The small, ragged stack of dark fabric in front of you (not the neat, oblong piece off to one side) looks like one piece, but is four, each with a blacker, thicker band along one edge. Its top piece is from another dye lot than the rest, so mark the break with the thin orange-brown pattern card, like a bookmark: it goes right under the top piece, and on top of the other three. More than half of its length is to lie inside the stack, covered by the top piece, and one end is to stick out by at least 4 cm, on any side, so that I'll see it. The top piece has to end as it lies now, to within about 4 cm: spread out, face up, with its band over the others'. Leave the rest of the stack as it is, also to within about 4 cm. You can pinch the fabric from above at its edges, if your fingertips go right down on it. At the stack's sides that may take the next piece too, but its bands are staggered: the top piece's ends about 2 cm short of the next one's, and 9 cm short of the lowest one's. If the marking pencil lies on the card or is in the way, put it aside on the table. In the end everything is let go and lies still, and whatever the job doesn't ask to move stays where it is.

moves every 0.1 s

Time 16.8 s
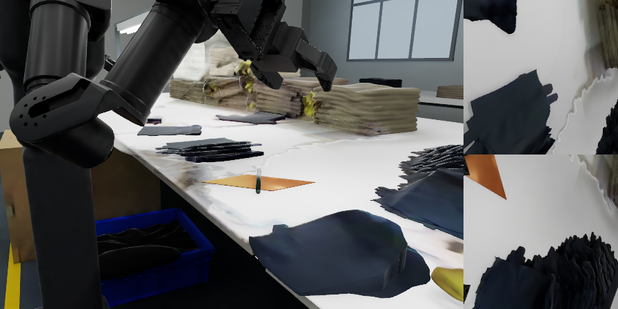C514 R538519422553557563577500436094e447530376 L406518599581558510511502401095e307510536

R500501500e500499498
R502502498498499501500e501495494
R503504495494498501500e503489488
R505506494492497502500e504482482
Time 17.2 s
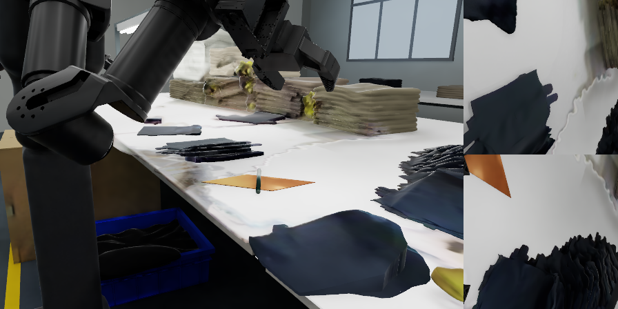C514 R539519421551561561578498437094e448526373 L406518599581558510511502401095e307510536

R506509494490497503500e506476478
R508509492488496503500e508470476
R508510493487495503500e510465475
R509512494486495504500e512459475
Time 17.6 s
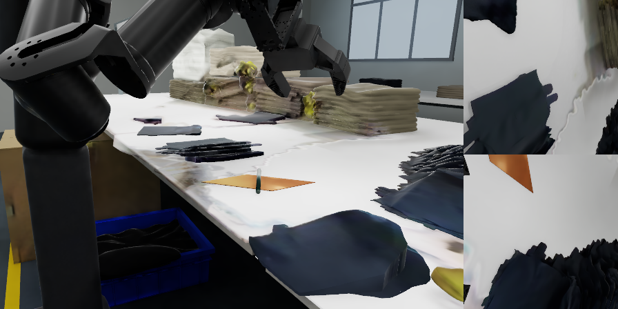C514 R542523419544572553582492443094e452514364 L406518599581558510511502401095e307510536

R509512495485494504500e516453477
R510511498484493504500e520448481
R510512501484493505500e524444488
R509513506484492505500e528443495
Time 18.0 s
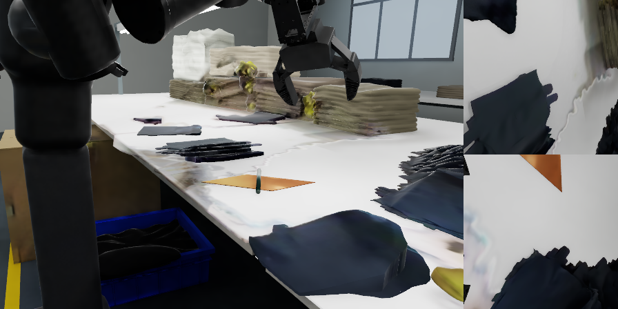C514 R546527420535585540588486455094e460493357 L406518599581558510511502401095e307510536

R507514511485492506500e531443503
R505516518485492506500e534444512
R504518523486493505500e537447521
R501522529487492506500e538451530
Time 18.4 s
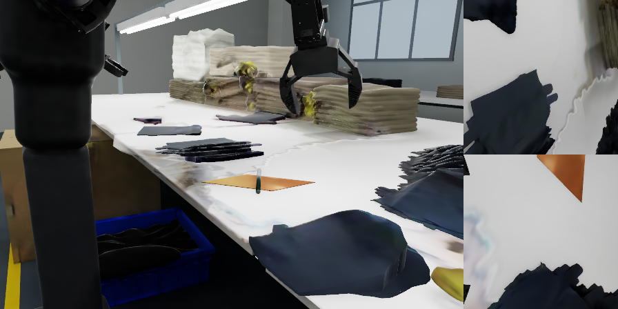C514 R548533429524593526593485468094e474471363 L406518599581558510511502401095e307510536

R498524534488492506500e538458538
R494527537489493506500e537464545
R489531541490494506500e535472550
R485533543490494505500e533480555
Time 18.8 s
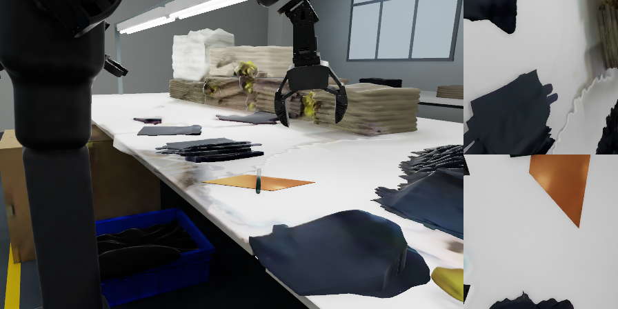C514 R546543443515598516597489478094e488457378 L406518599581558510511502401095e307510536

R481534545492494505500e529487557
R477534545493495505500e524493556
R474534542493496505500e520499556
R471534541495496505500e516504553
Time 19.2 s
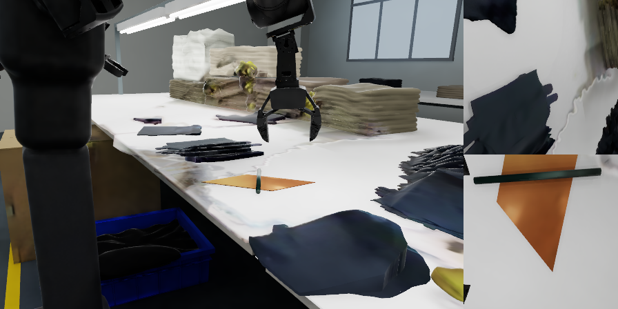C514 R535557464506600506599495486094e499454403 L406518599581558510511502401095e307510536

R471531538496496504500e511506548
R472529531496497504500e508508543
R474525526496497503500e505509537
R478520521497498502500e503508529
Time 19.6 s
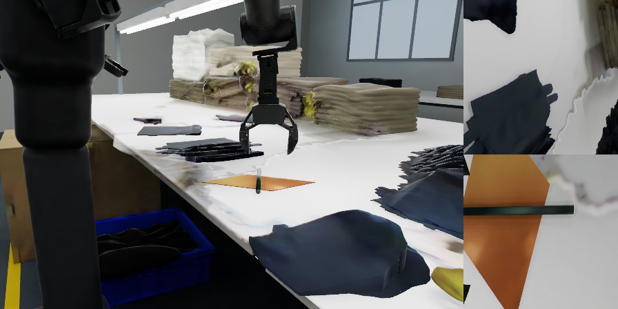C514 R524568476502600501600499490094e502456419 L406518599581558510511502401095e307510536

R482515516e502507521
R490509509499499501500e501504512
R496504503e500502505
hold
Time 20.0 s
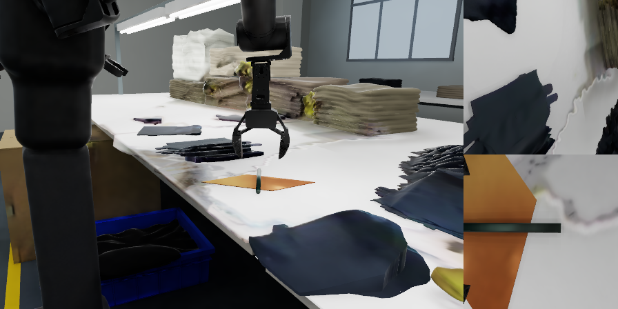C514 R521571479500600500600500491094e502458424 L406518599581558510511502401095e307510536

hold
hold
hold
R499506499500500500460
R498511497500501500460
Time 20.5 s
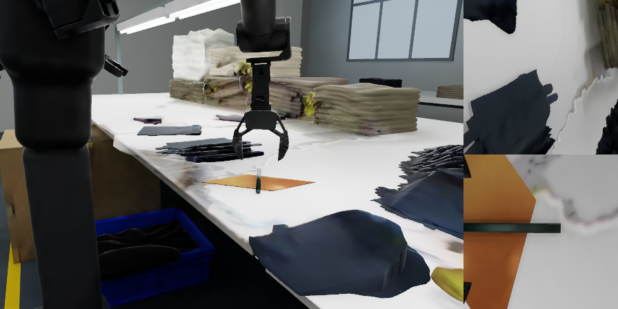C514 R521571479500600500600500492091e502458424 L406518599581558510511502401095e307510536

R497512497500501500460
R498512496500501501460
R499512497500501501476
R499512497500501500486
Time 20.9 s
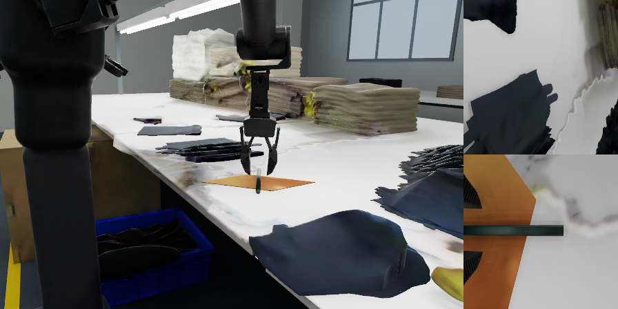C514 R520577479500600500600500491040e503461424 L406518599581558510511502401095e307510536

R500510498500500500494
R499509498
R500507499
R500505499
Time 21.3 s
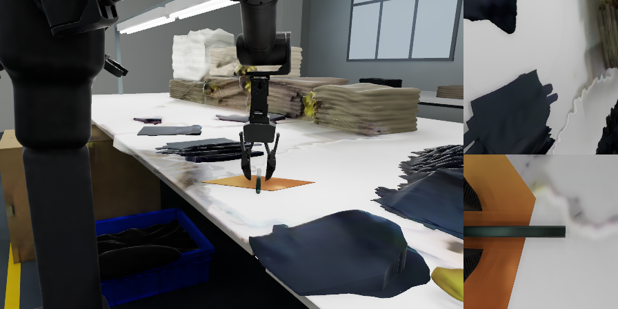C514 R520580478499600500600501491037e503463424 L406518599581558510511502401095e307510536

R501503500
R501502499
R500502500500500499463
R500501499500500500463
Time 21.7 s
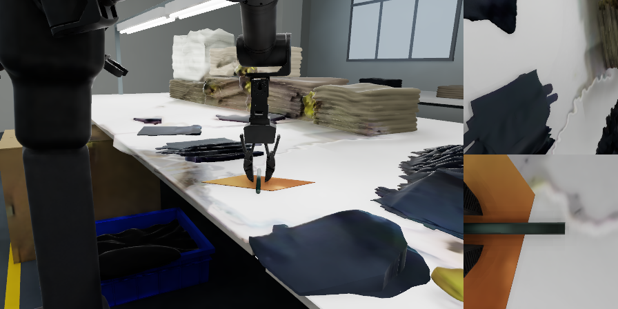C514 R520580478500600500600500491019e503464425 L406518599581558510511502401095e307510536

R498501499500500500472
R500501499500500500490
R500501499500501500490
R500500499500501500490
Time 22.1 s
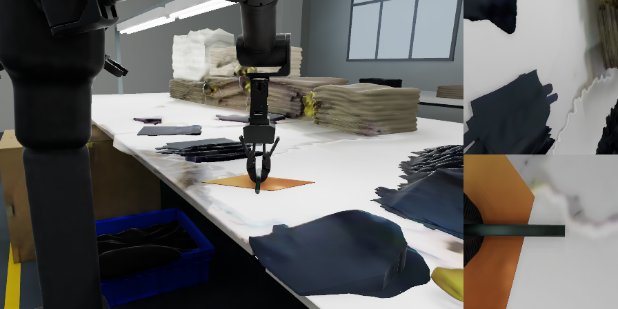C514 R520580478500600500600500490010e503463425 L406518599581558510511502401095e307510536

R500496499
R500492499
R500487501
R500484502
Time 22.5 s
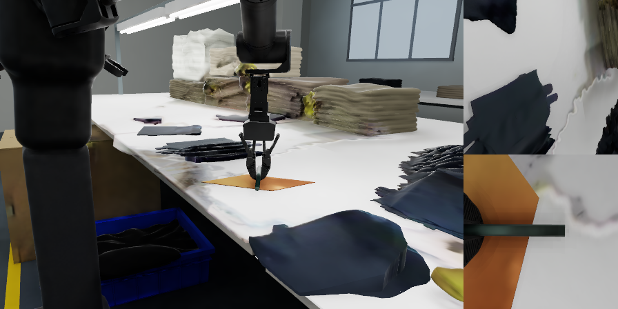C514 R520578478500600500600500490011e503462424 L406518599581558510511502401095e307510536

R500483502
R501483502
R501489502
R500495502
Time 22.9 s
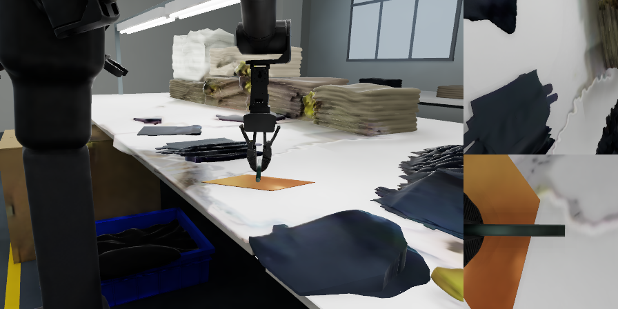C514 R520573478500600500600500490011e503459423 L406518599581558510511502401095e307510536

R499498501
R500498501
R500498501
R500498501
hold
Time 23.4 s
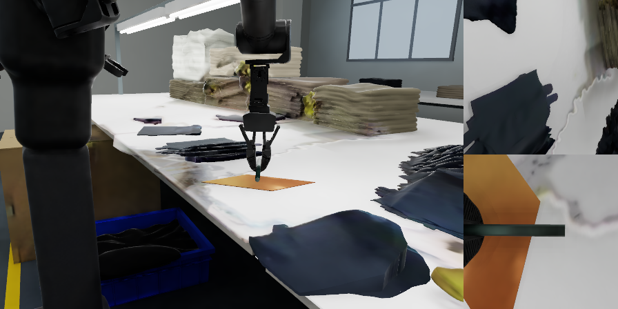C514 R520573478500600500600500490011e502459423 L406518599581558510511502401095e307510536

hold
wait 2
R501500499500501500490e500500498
R502501495501505500490e500499494
R504502490503510500490e500499487
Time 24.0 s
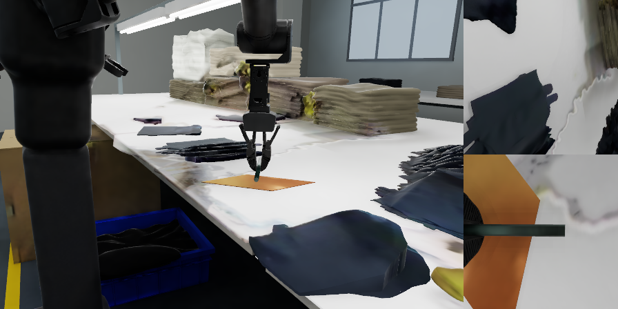C514 R520573477500600502599500485011e502459421 L406518599581558510511502401095e307510536

R507503483503515500490e499499480
R509503478503520500490e498499476
R511503475503524500490e497499473
R512504470503527500490e496500470
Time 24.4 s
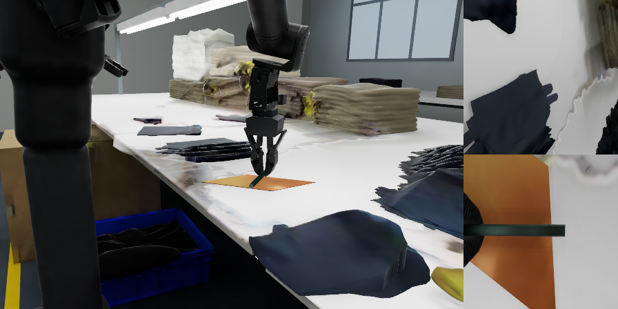C514 R523574469501600507590502456011e501459411 L406518599581558510511502401095e307510536

R512504467502530500490e495501468
R511504463500531500490e493502468
R509504462498530501490e493503471
R505504461497528502490e492503473
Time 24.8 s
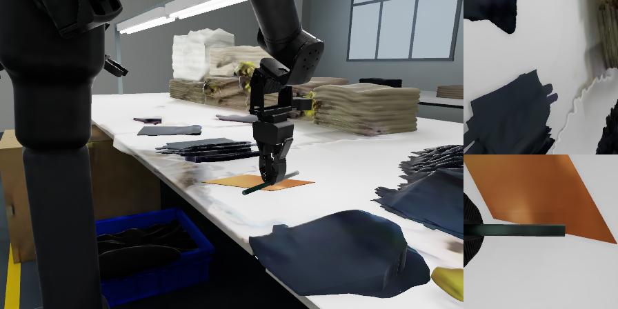C514 R527575455503600505563502422011e499459399 L406518599581558510511502401095e307510536

R503505464497526502490e492503476
R501504468497522502490e493503480
R498504475497516503490e494503485
R498502485498509502490e497503491
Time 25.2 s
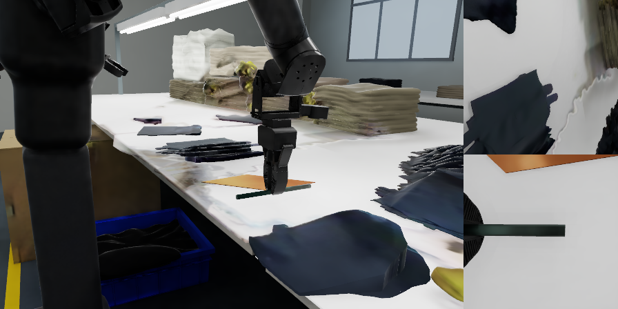C514 R526576444500600501539500408011e496460391 L406518599581558510511502401095e307510536

R500501494499504500490e499501497
R501501498
hold
hold
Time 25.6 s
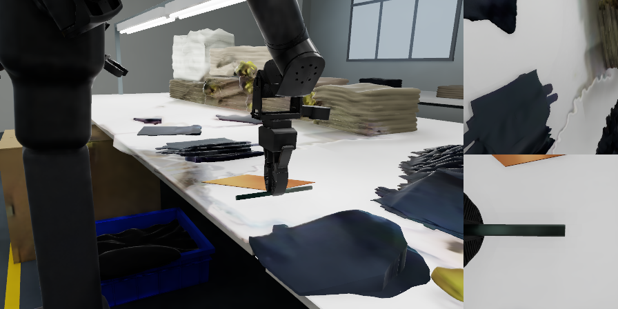C514 R527576443500600500537500407011e496461391 L406518599581558510511502401095e307510536

hold
R500505499
R500510500
R499509499
R500507499
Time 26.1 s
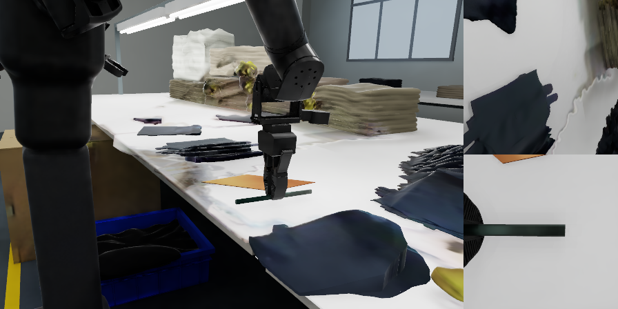C514 R526579443500600500537500407011e496461391 L406518599581558510511502401095e307510536

R501507500
R500506500
R500504500
R500502500500500500516
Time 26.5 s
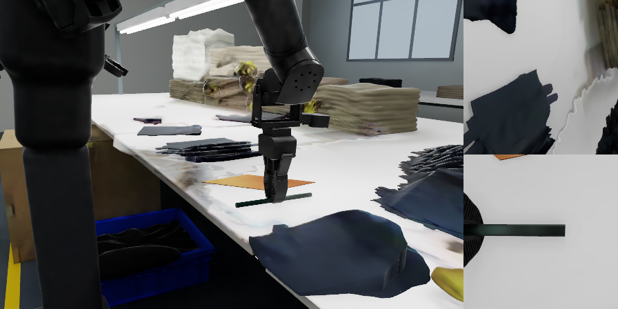C514 R527581443500600500537500407011e497462392 L406518599581558510511502401095e307510536

R500501500500500500516
R500501500500500500514
R500501500500500500506
hold
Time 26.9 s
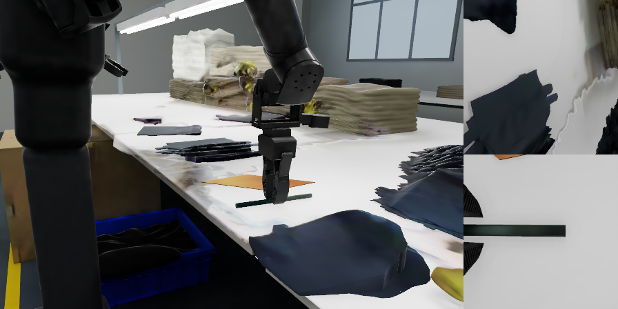C514 R526581443500600500536500407025e497462392 L406518599581558510511502401095e307510536

hold
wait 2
R500495500500500500505
R500490500500500500505
R500486500500500500532
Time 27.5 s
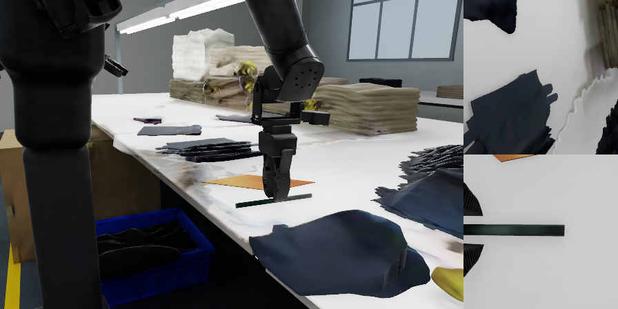C514 R527578443500600500537500407031e496461392 L406518599581558510511502401095e307510536

R500485500500500500530
R499484500500500500523
R499484500500500500510
R499491500
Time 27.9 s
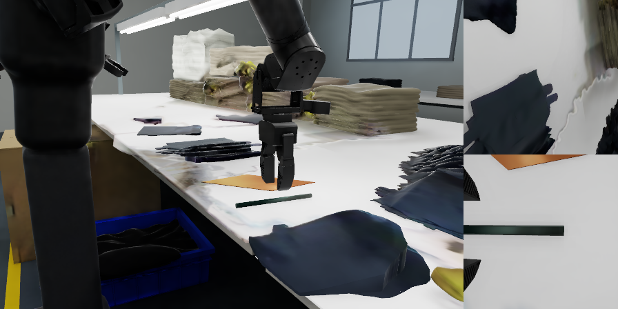C514 R527573443501600500537499407057e495459390 L406518599581558510511502401095e307510536

R499497499
R498500499
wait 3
R499500503e500500501
R497501512501501499500e502501503
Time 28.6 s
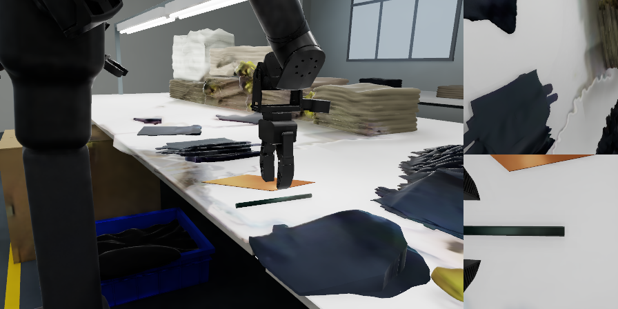C514 R527572444501600500536500407057e495459390 L406518599581558510511502401095e307510536

R493502526503502498500e503502507
R486503537504503498500e505503510
R480504543503504498500e507505513
R473504546503504499500e508507516
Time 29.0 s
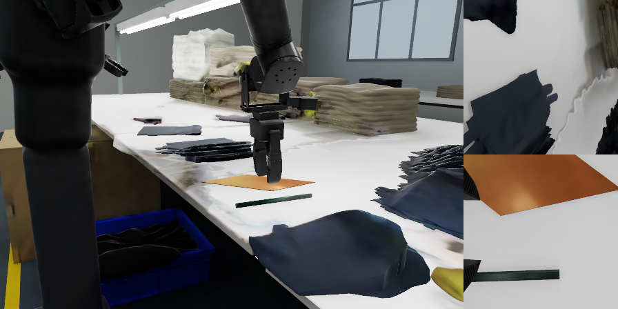C514 R522573458505600504530503405057e497461394 L406518599581558510511502401095e307510536

R466504545503505500500e508508517
R461503540502507500500e507509517
R456502535500507502500e507510517
R453501528499507503500e507511517
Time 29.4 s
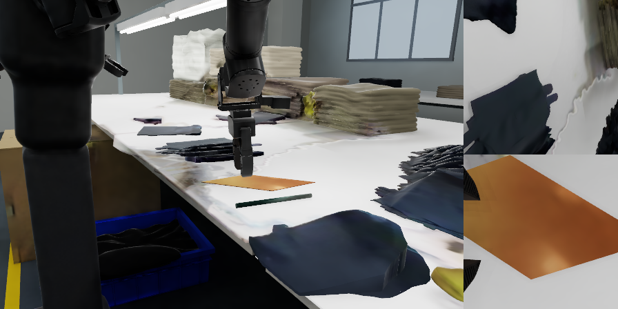C514 R510574472505600505521504402057e500464400 L406518599581558510511502401095e307510536

R454501520498507503500e505511516
R456501512497506504500e504510514
R462500508497505504500e503509512
R471499505498504503500e502507508
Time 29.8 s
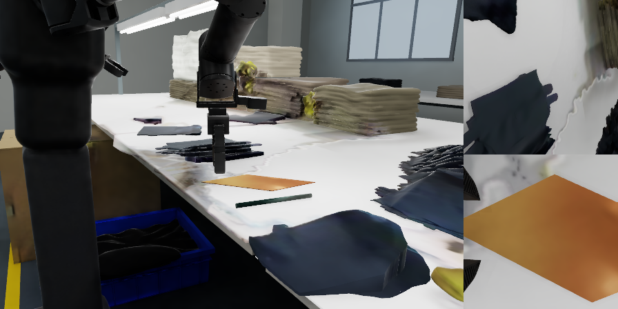C514 R492574478501600501509501400057e502468405 L406518599581558510511502401095e307510536

R482499502e501505505
R492500501e501502502
R497501501
hold
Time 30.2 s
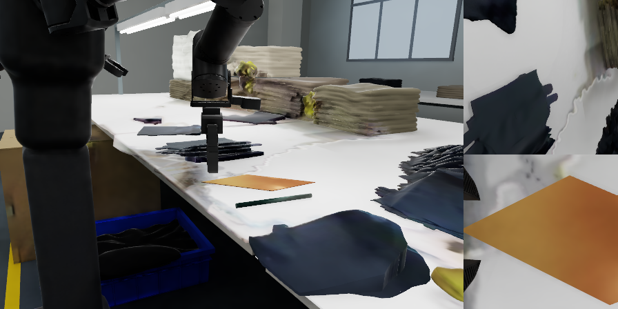C514 R489574478500600500508500400057e502468406 L406518599581558510511502401095e307510536

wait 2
L502499500e500499502
L507497501501502499500e500497506
L514495502502503499500e499493513
L521494502501504499500e500489521
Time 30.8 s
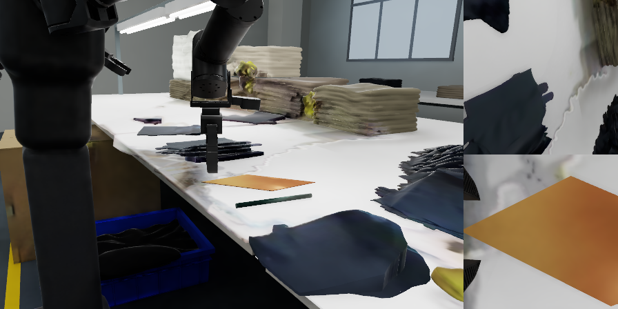C514 R489574479500600500509500400057e502469406 L410516599582557509508503400095e307508540

L529491501501506498500e501485528
L536489500502507497500e503482532
L541488497501507497500e505479536
L546488494500508497500e509475541
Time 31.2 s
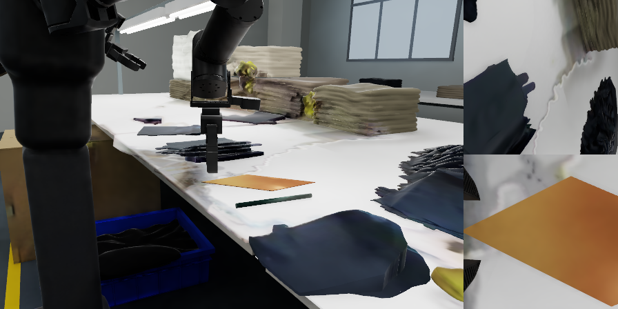C514 R489574479500600500509500400057e502469406 L425511599585553502499505400095e309500554

L551488493499507496500e514473544
L555490489497506496500e519471545
L558493486495505497500e526470546
L559496483494504499500e532469547
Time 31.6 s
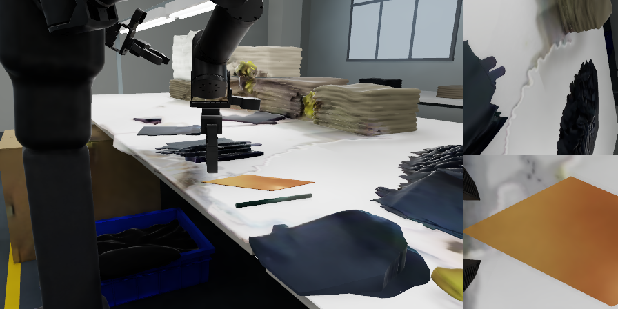C514 R489574479500600500509500400057e502469406 L449506594588547493492501400095e318488572

L560500481492502500500e539469545
L560505480491500501500e545470541
L558514479490497504500e550472537
L556521478489495507500e556475533
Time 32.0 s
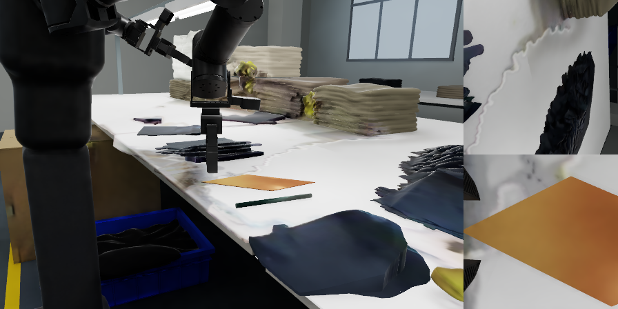C514 R489574479500600500509500400057e502469406 L473508585587548489495487401095e337477588

L553529476490494509500e561478528
L549535477491492511500e563481522
L541543476492491514500e565484516
L535546477494490516500e565487510
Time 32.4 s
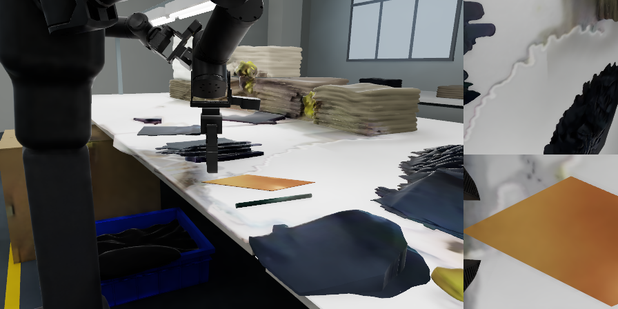C514 R489574479500600500509500400057e502469406 L492522575579561493510475404095e362469596

L527552476496489518500e565491504
L518554476498489519500e562495499
L510554476499489519500e558498494
L503552478501490519500e554500490
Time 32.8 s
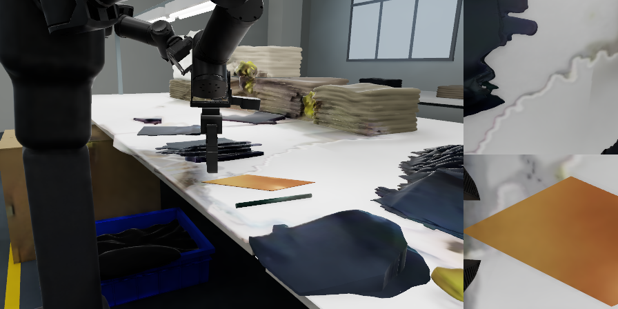C514 R489574479500600500509500400057e502469406 L499542565560580503533478408095e387467595

L497548479503491519500e549501488
L493542481503492517500e544503486
L491536482503493515500e537503486
L489530486504494513500e531504487
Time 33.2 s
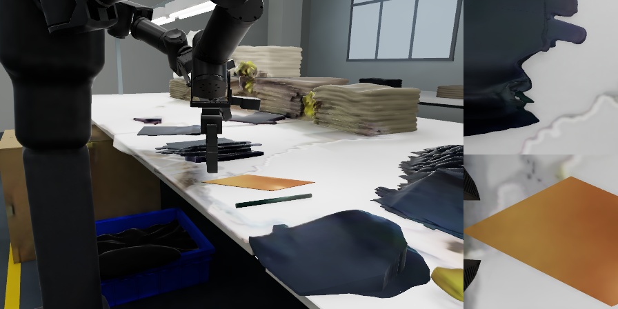C514 R489574479500600500509500400057e502469406 L496558558539591512547492412095e403467590

L490523489504496511500e524504488
L492516492503497508500e517503491
L496509496502498504500e510502495
L498504499e504501498
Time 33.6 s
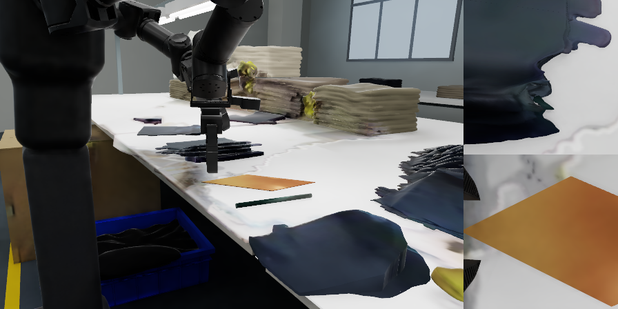C514 R489574479500600500509500400057e502469406 L493563555531594517550500413095e410468586

L499502501
hold
hold
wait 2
R500505500 L500506498500500501460
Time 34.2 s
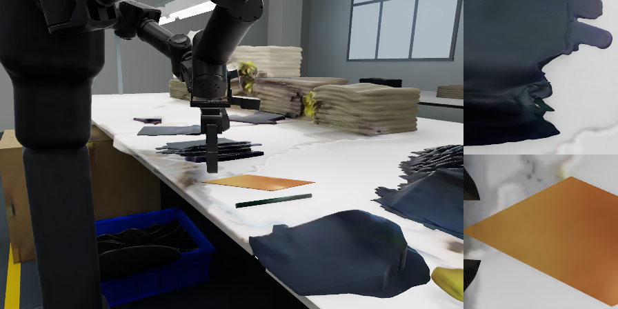C514 R489574479500600500509500400057e502469406 L493564555530594517550500414093e410469586

R500511499 L501510496500500500460
R501515498e500519497 L500513496500501500460
R501516498e499523495 L500513496499501500460
R500513499 L500510498499501500469
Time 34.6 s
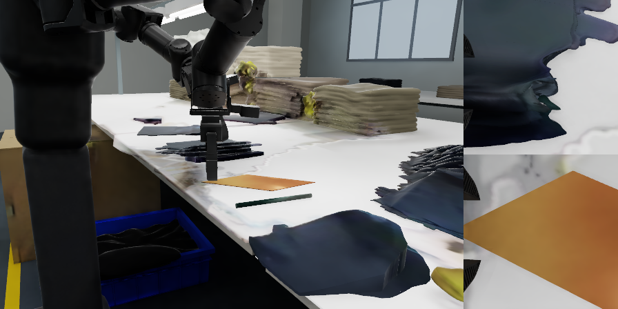C514 R489580479500600500509500400057e502475406 L493569554530594517550500413045e412471585

R501509499 L501508499500500500478
R502506500 L501506500500500500489
R501505499e498514495 L500505499
R501503499e497515493 L500503500
